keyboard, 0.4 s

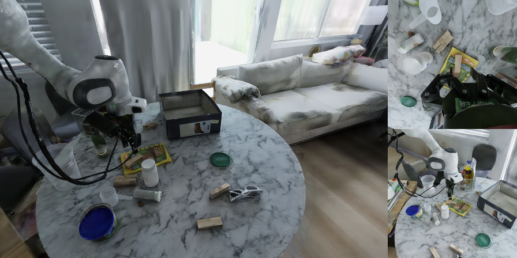R -250 477 568, -1 100 1, -79 -1 61, 57. Camera 561, 0 56 83, 100 0 0

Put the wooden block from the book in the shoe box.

> f2 s1 x1
